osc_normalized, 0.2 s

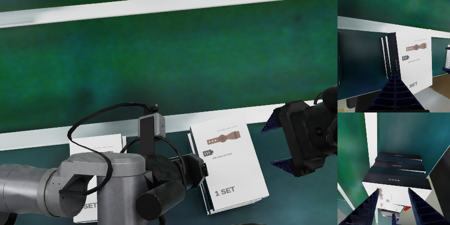R 299 -197 198, 9 32 -94, -97 -18 -15, 60. L 275 -37 197, 30 -39 -87, 3 -91 41, 0. Camera 139 16 1079, 27 -3 -96, -11 -99 0

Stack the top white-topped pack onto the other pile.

[-0.005, 0.007, 0.000, -0.002, 0.014, -0.034, -0.10, -0.005, -0.034, 0.003, -0.002, 0.001, 0.001, 1.00]
